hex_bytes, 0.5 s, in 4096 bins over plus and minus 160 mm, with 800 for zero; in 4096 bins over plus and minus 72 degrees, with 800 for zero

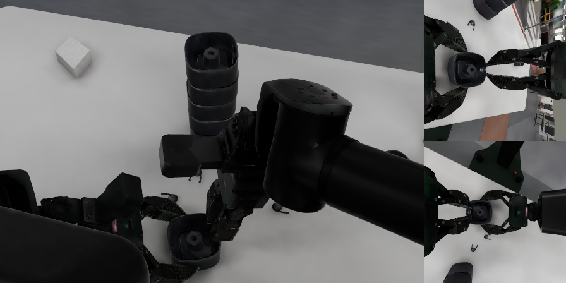R 3 881 446, -29 96 -4, -15 -1 99, 20. L -25 943 441, 81 57 14, 17 0 -99, 81. Camera 951, 0 83 56, 100 0 0

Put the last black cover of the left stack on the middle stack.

7F37FA8B380B72F7F9FFF80080080080080080093B
